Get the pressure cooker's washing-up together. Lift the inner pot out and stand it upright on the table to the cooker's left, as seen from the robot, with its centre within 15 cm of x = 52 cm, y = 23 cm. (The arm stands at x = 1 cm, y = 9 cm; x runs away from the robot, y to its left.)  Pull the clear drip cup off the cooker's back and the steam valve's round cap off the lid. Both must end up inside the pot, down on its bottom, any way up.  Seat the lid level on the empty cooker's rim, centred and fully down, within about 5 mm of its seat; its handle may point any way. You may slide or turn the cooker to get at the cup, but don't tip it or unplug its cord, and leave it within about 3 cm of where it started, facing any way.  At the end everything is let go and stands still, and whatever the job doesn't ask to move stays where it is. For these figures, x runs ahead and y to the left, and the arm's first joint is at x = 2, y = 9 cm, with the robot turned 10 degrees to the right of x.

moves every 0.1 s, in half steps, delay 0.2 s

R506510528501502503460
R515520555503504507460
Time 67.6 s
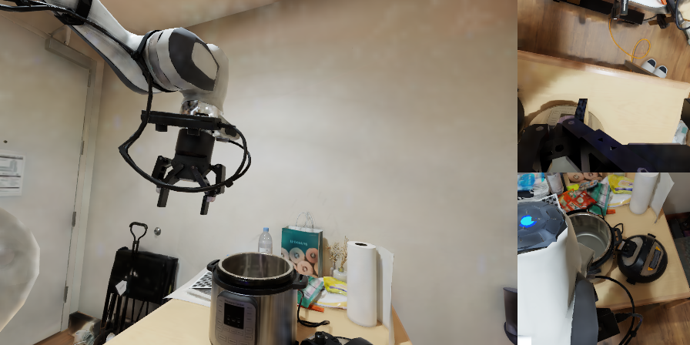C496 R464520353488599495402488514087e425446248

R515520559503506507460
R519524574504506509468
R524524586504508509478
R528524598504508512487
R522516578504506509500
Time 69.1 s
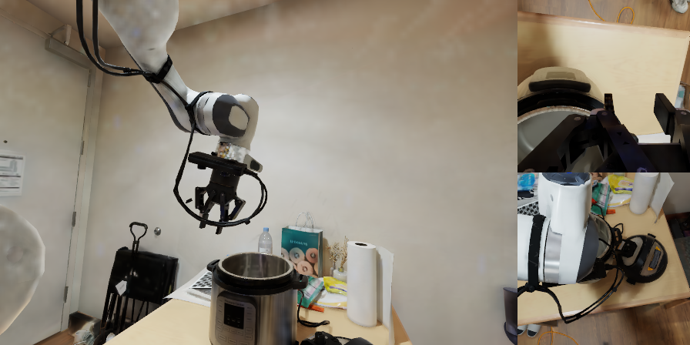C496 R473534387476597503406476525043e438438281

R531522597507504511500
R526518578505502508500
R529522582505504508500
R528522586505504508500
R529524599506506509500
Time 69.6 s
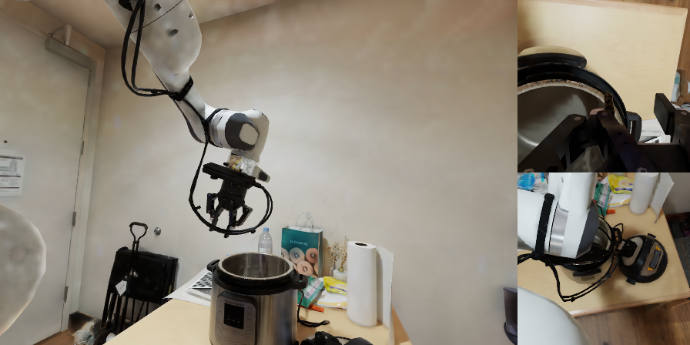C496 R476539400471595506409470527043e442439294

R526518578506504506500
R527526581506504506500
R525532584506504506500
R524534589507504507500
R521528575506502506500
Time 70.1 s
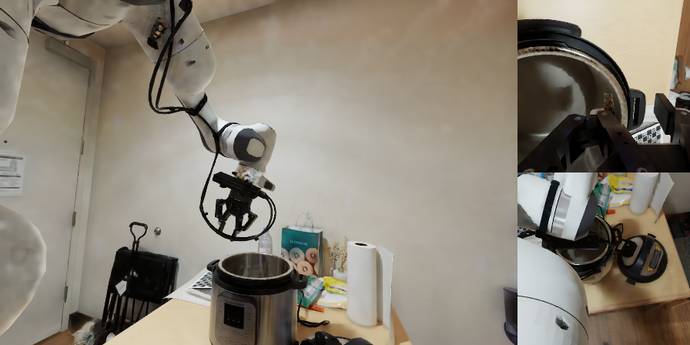C496 R479544414467594510411465531043e447443308

R516532565
R511530554
R507528549
R503524544
R501520539
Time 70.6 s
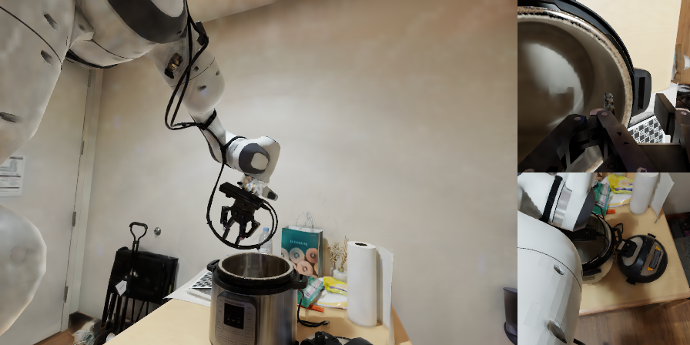C496 R481550422465593511413463532043e449446316

R502516534
R504512531
R502512530
R502510530
R501512529
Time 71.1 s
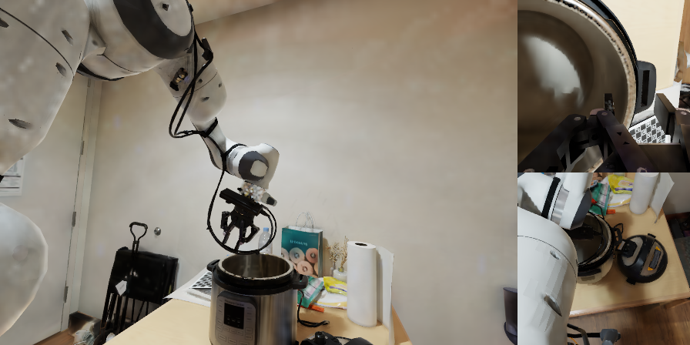C496 R480554426465593511413463532043e450449321

R503508525
R503502521
R503498518
R504496517
R502496515
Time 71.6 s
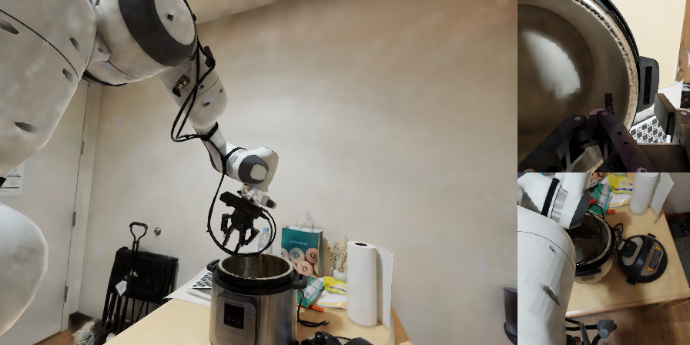C496 R480556427465593511412463532043e450450322

R503496514
R502498511
R502500508
R502500504
hold
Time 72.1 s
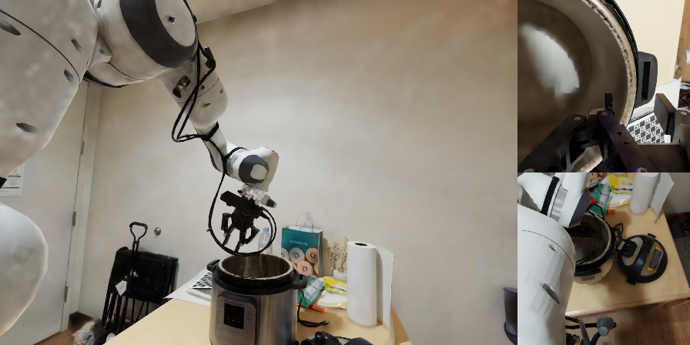C496 R481556429465593512412463531043e451450323

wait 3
R490520501
R480538502499498502500
R478544501
R478550498
R481546497
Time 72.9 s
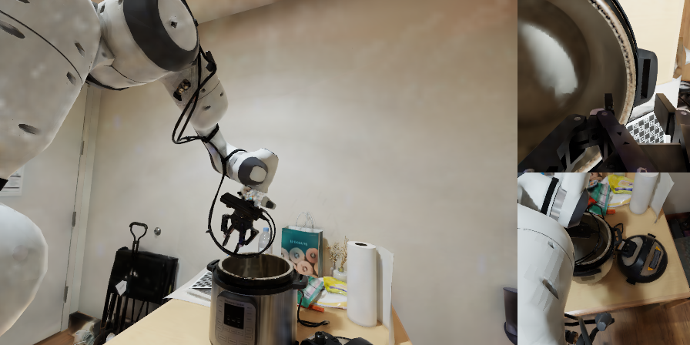C496 R479560430464593512412462530043e451451325

R483538494
R484526492
R486522491
R486518491
R486520491
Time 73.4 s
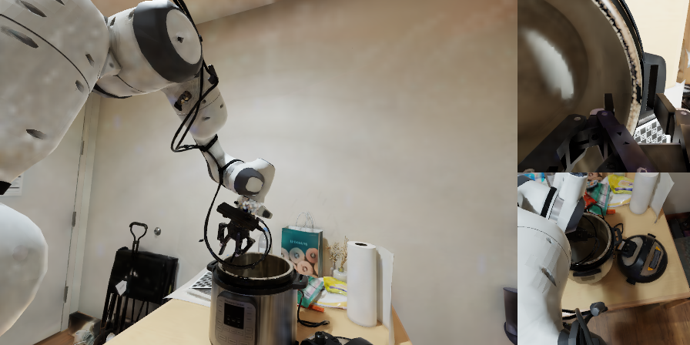C496 R477566431464592511412462530043e451453327

R486520491
R486522491
R486518491
R489514491
R492508490
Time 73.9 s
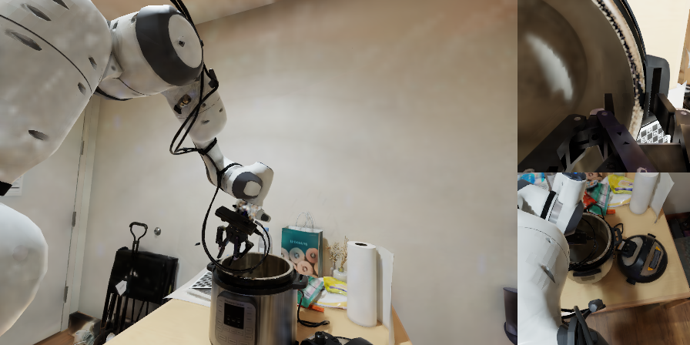C496 R475569432463592511413462530043e451454328

R492504490
R492502490
R492502490
R492502490
R495500490
R498496492
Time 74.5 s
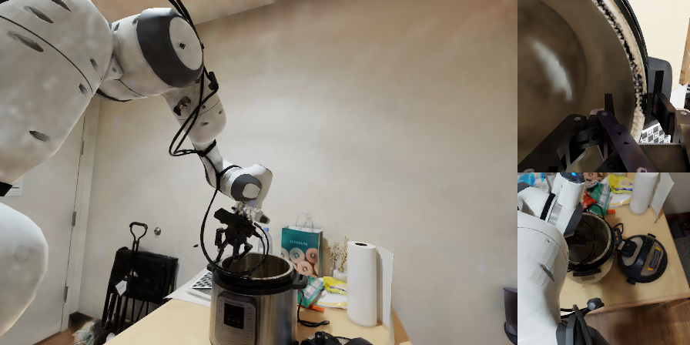C496 R475570431464592511412462530043e451454328

R502492494
R503492495
R502494497
R499496497
hold
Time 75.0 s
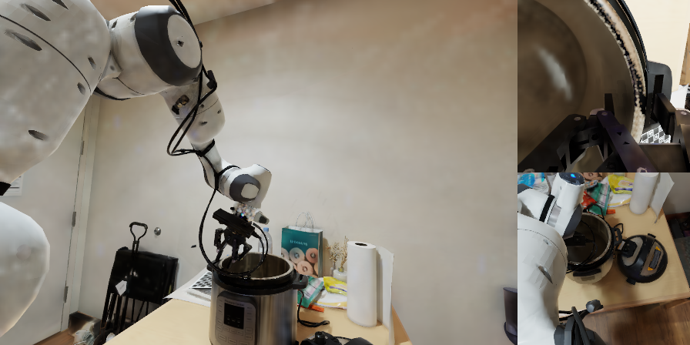C496 R475569431464593512412462530043e451453328

hold
hold
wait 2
R502502501500498500460
R500502500500498500460
R500502500500500500460
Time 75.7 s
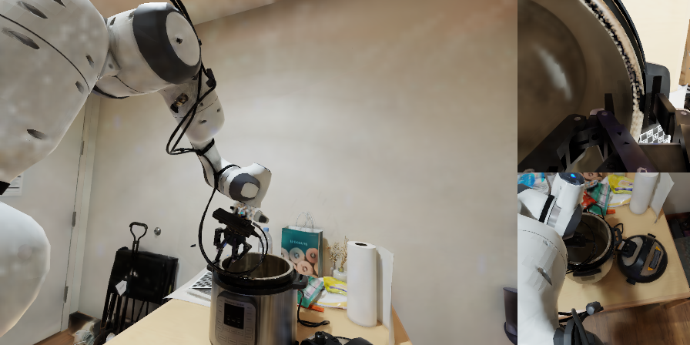C496 R474569430464593511412462529036e450453327

R500502500500500500468
R500502500500500500478
R499502502500500500479
R499502502500500500479
R499502502500500500479
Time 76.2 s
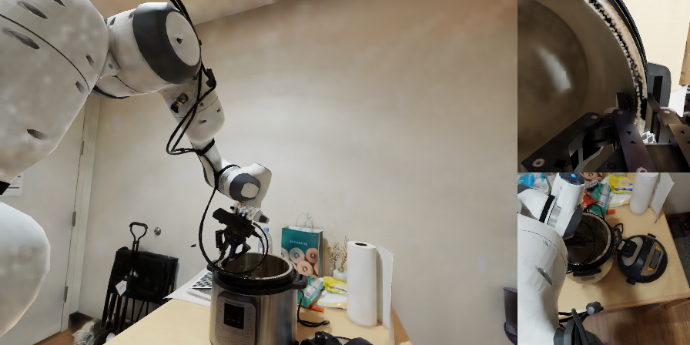C496 R474569430464593511412463529020e450453327

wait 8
R495488504
R491474504
R485462505
R481450507499500497490
R481440507496500491490
R479432508494502487490
R479426508493502481490
R477422509494504480482
R474428512497504486483
R473434513500504493484
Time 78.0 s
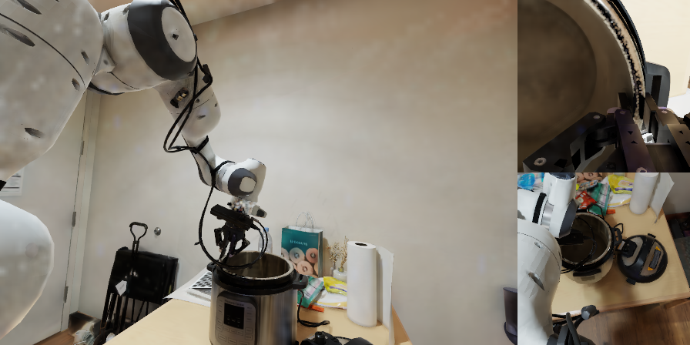C496 R475566429474596507408473529016e449452326

R474442514501504498484
R475446513502504501484
R475448513
R475448513
R475448513
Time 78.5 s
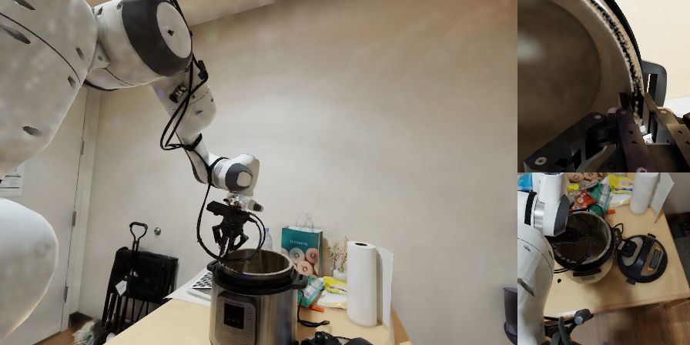C496 R475564430477597506407477530015e447451325

R475448513
R478446512497504486490
R479442510492504471490
R479440510490504460490
R481438512489504453486
R487432513489502453486
R493426512491502454487
R494412510493504462490
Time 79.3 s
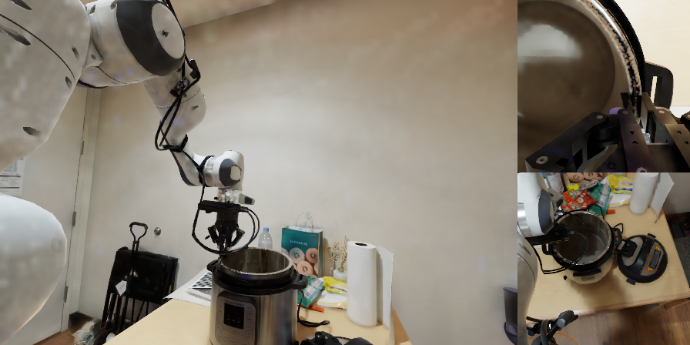C496 R475562429501600497405501530013e443450325

R494398510495504471490
R494384510498504480490
R493376512500504488490
R492372509503504492490
R492372509503502495490
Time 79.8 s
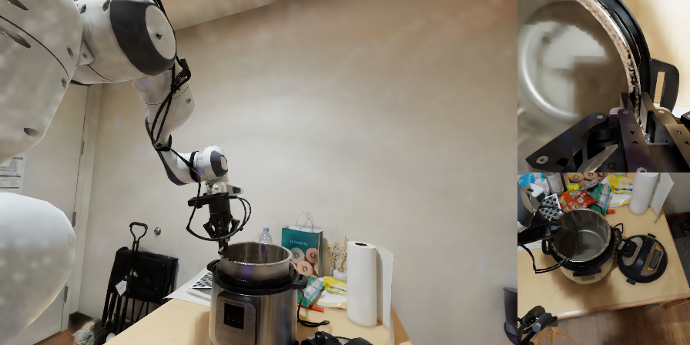C496 R475555429517598492406519529013e440449324

R490374508506502499490
R490376508505502503490
R490380508508502510490
R489384510509500515490
R489388510511500524490
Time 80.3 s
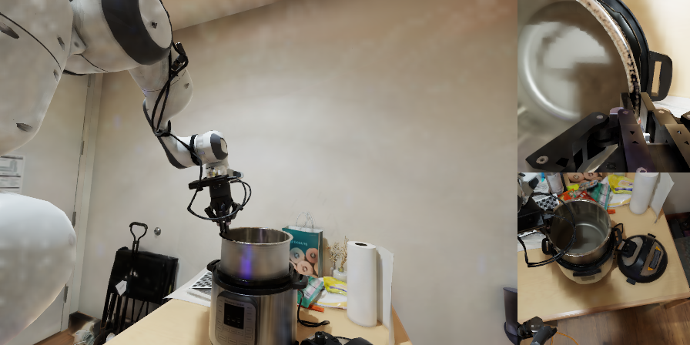C496 R476541429517598492407518531012e440447320

R487390509512500529490
R485390509516500534490
R482390510516500538490
R481390507518498540490
R485396505515498540490
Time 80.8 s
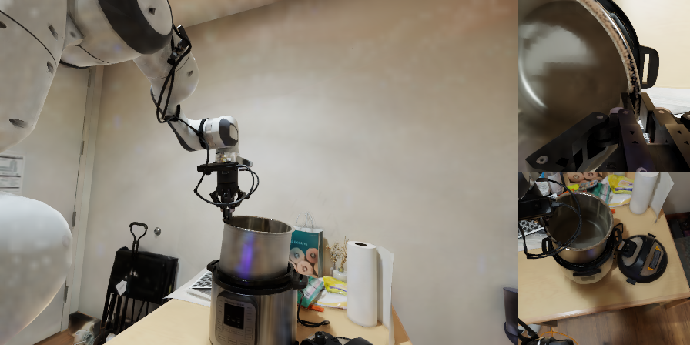C496 R477529430500600498405501532013e442446317

R494400501514498537490
R501404498514500537490
R504398498512500534490
R507388497510500530490
R507364497507498519490
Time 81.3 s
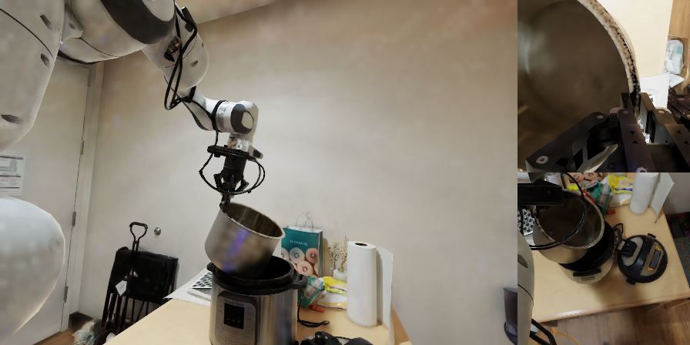C496 R474515431473596508409472531012e445445315

R507344500504498509490
R510372504
R510408506
R515446507
R516470505
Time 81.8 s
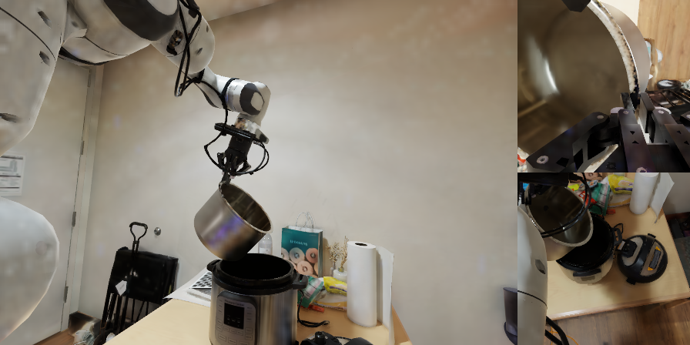C496 R473498430467594510410465527012e447445315

R514474504
R514472504
R508468505
R502470504
R499480502
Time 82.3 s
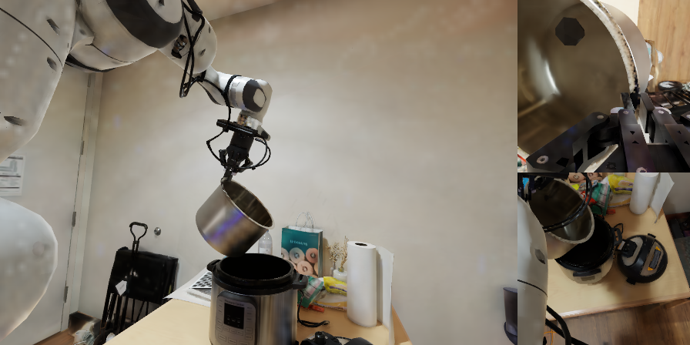C496 R475497430467594509411466530012e448446317

R497492501
hold
R498506496
R498506496
R471508482500510500490
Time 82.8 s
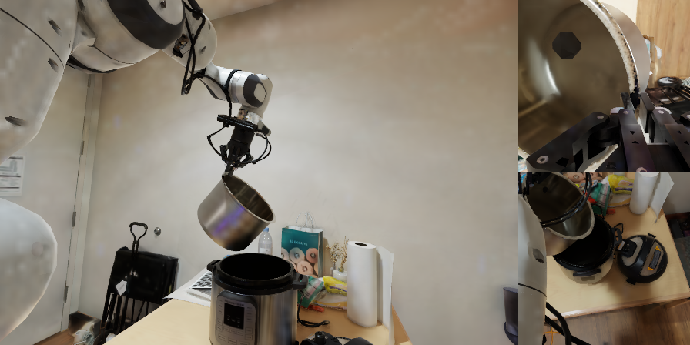C496 R475493431467594510411466530012e447446316

R448508467500522500490
R441508463503522499490
R425504450504526498490
R419504441505530496490
R412508433503532495490
R410512426504534493490
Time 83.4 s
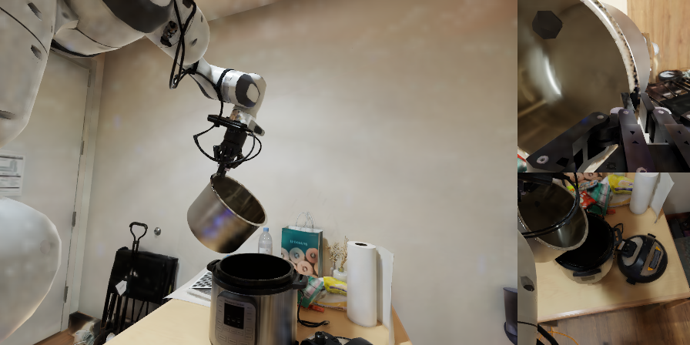C496 R466494428467593513417464542012e444443308

R409514423504536493490
R411516424504536493490
R412516425504536493490
R414518427504536493490
R419518430505534492490
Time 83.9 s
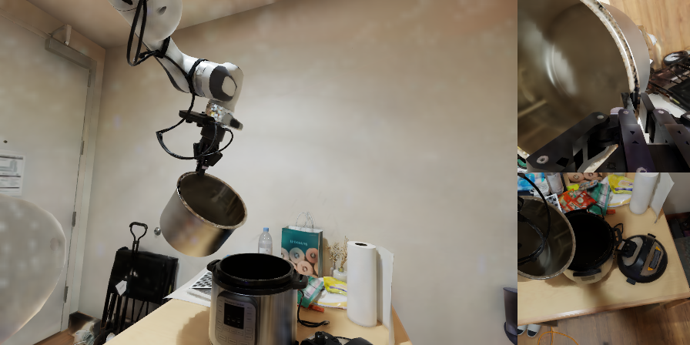C496 R449495418470594519428465560012e439438290

R422530432507534493490
R427542435507532493490
R431550437507532493490
R449570446505526492490
R466584457506520490490
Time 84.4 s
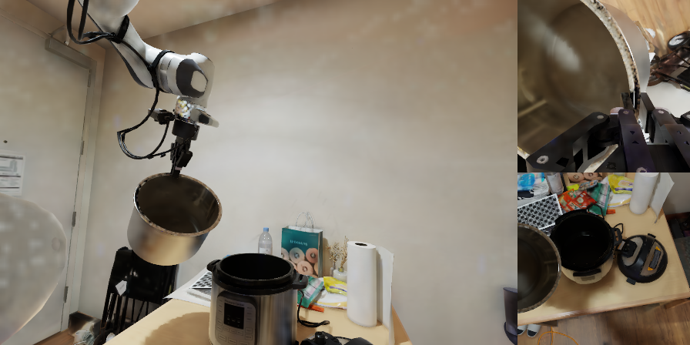C496 R432500408475594524444466575012e434438274

R479596466508514491490
R493572477508510491490
R501574484507506493490
R503574488507502493490
R503584492509500494490
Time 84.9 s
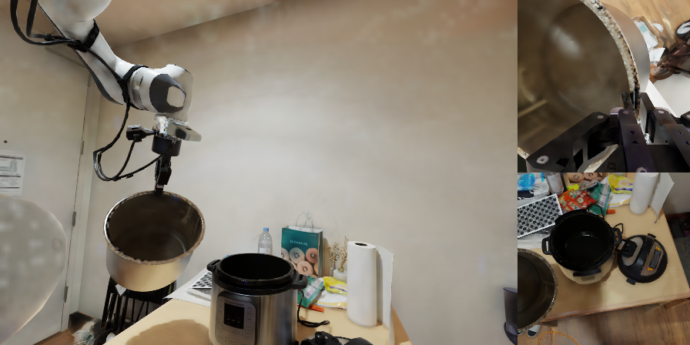C496 R427513404479594525450467580012e432439268

R500566493508498495490
R498572496508498495490
R497578498507496497490
R497590501508494495490
R497572501508494495490
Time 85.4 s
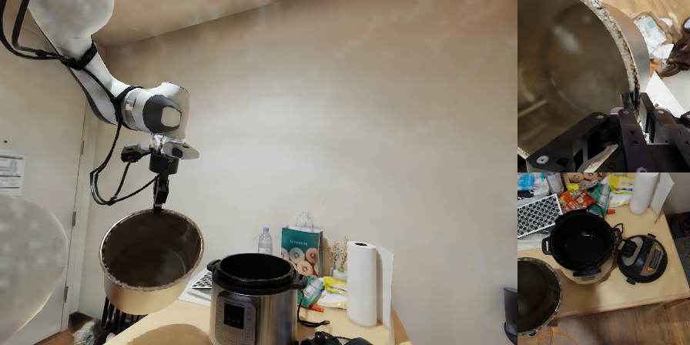C496 R428528403480594526452467581012e432438270

R497576501508494495490
R497578501508494495490
R496588500508494495490
R497570498507492497490
R498574496505492496490
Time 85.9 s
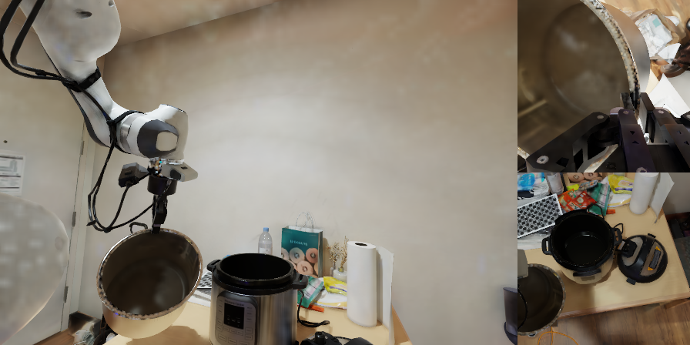C496 R428542403480594527452467581012e433438275

R498578499506492494490
R498566499508494495490
R499560497508494495490
R498552496508492495490
R500548496508492495490
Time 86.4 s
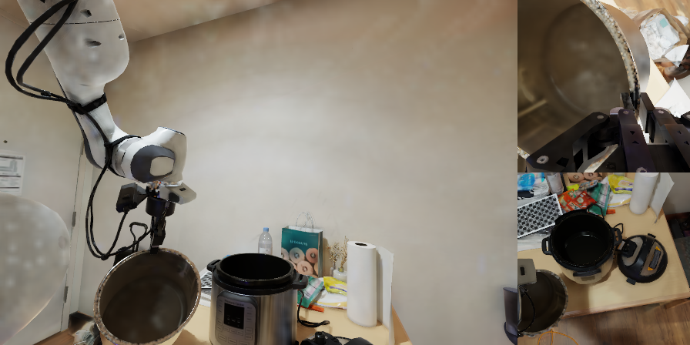C496 R428555403480594527452467581012e434438284

R500546496506492494490
R488542516501494491490
R474536538496494488490
R461536561491494485490
R453540574485494483490
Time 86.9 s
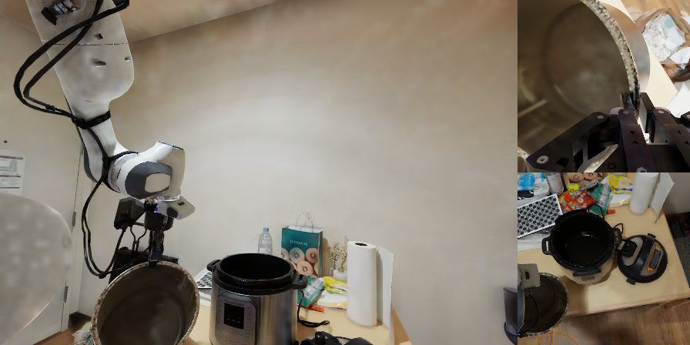C496 R426563405481595526451468581012e434438292

R461540561485494486490
R464550560481494485490
R464556560479494484490
R467556552479494484490
R461566554477494483490
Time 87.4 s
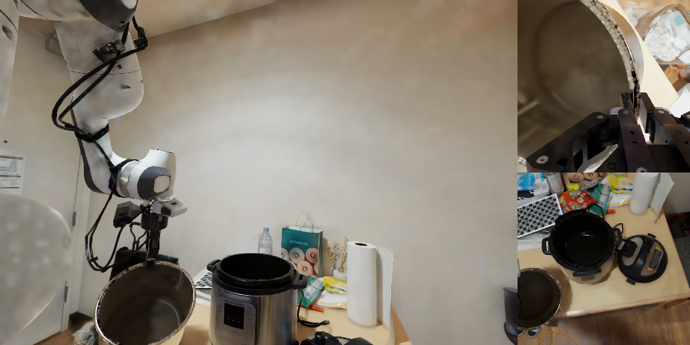C496 R419568418489598516449481584012e433442308

R459574554474494481490
R461572546475494484490
R466574542475494484490
R473572535478494486490
R478566527479494484490
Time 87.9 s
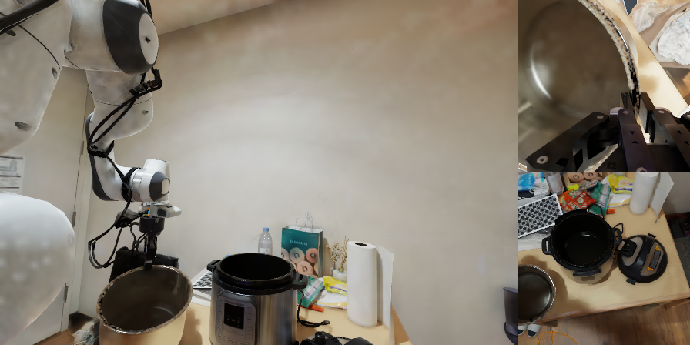C496 R412575427496600504448494585012e432449323

R486556515484494488490
R490550508486492489490
R494546501489492491490
R497542498490492489490
R496538495492494490490
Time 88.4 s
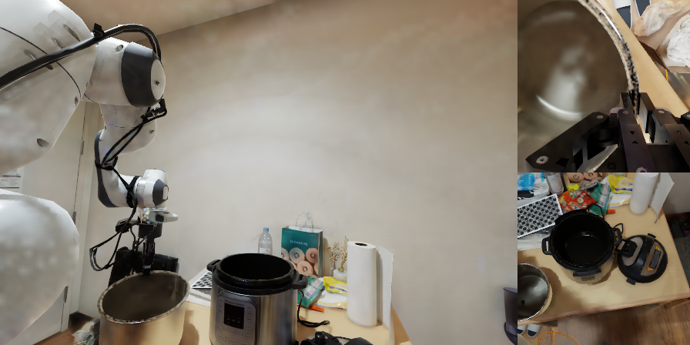C496 R409583433500600496448503585012e430457334

R497538493492492490490
R497536493492492490490
R497536493492492490490
R499532490492492490490
R500526488494492491490
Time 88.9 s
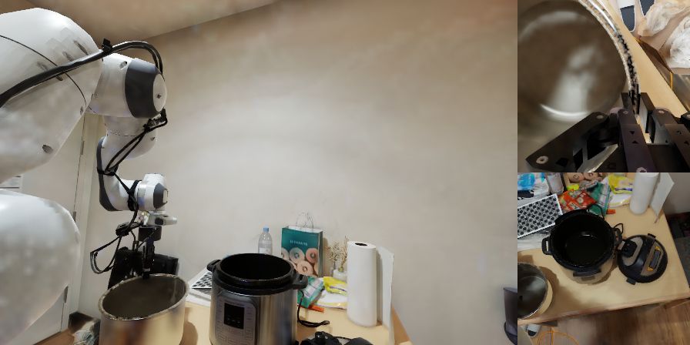C496 R408586435502600494448506585012e429460338

R502522485495494492490
R503518483495494492490
R505516482495492492490
R503516481495492492490
R502514482497494493490
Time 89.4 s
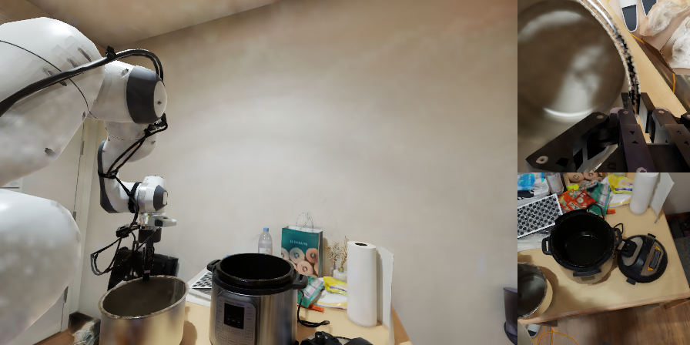C496 R407587435503600492448508585012e429462340

R501508487498496496490
R502506489
R502506489
R502506489
R502506489498498499531
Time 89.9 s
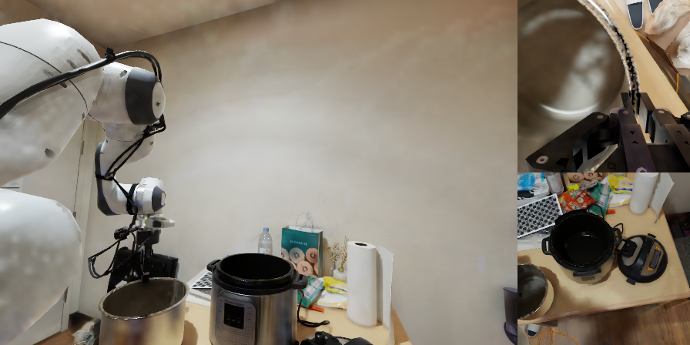C496 R407588435505600492446510584012e428462340

R502506489498498499531
R502506489497500501531
R500500500501500503522
R498494506503500502513
R496494510503500502505
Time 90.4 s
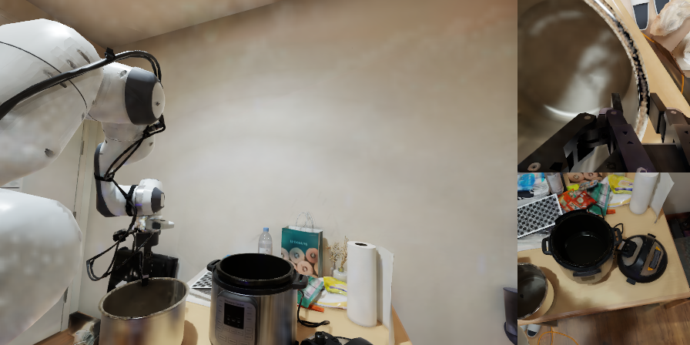C496 R408590432506599490446512583038e428462340

R496494510
R496494510
R496494510
R497494508
R497496505
R498498503
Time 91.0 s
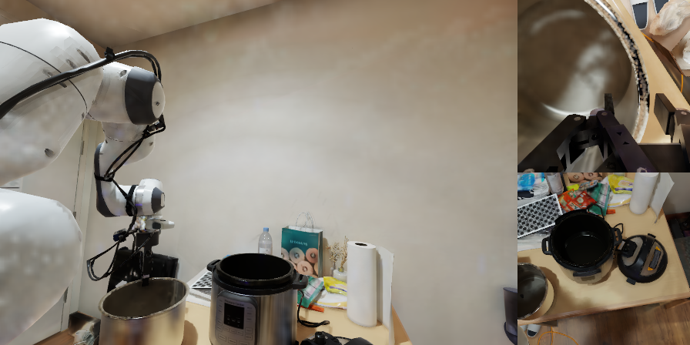C496 R408589433506599491446511583043e428462340

hold
hold
hold
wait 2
R503462499499500502540
R506422499499500502540
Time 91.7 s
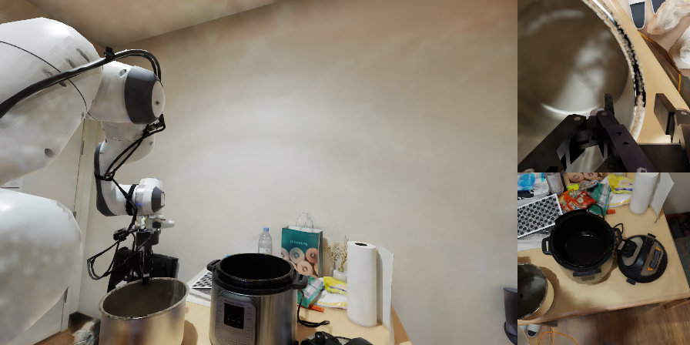C496 R408589434506599491446510583044e428461338

R521378497500500500537
R534348491498500499528
R553340484496496500519
R567344481496492500510
R581384480496484500500
